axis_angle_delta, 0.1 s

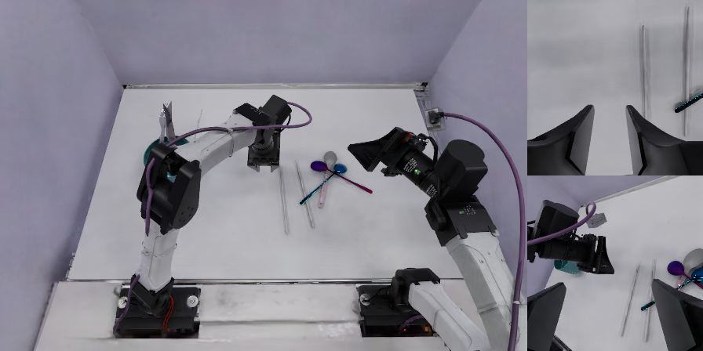R 284 -193 287, 84 52 -16, 33 -73 -60, 90. L 359 32 85, 29 -9 -95, -7 -100 7, 36. Camera -110 43 857, 50 -1 -87, -1 -100 0

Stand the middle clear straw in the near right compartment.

right position: 0.0 0.0 0.0; rotation: -0.62 -0.70 0.36 0.1
left position: -2.6 -1.5 -1.3; rotation: 0.31 0.89 0.33 10.6; gripper: 3.6
